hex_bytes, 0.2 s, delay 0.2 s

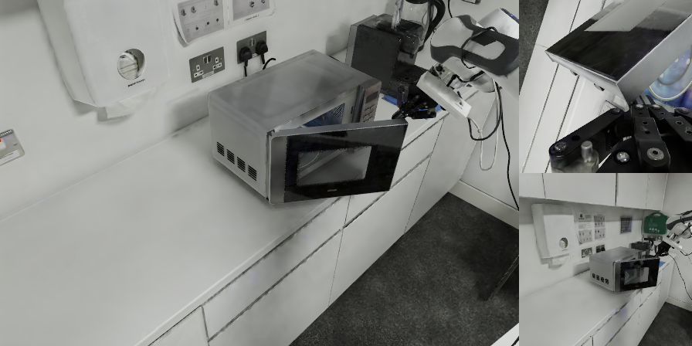R 362 620 922, -47 86 19, -80 -51 33, 0. Camera 862, 0 66 75, 100 0 0

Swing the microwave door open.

A537CD7E57A7880746FF6
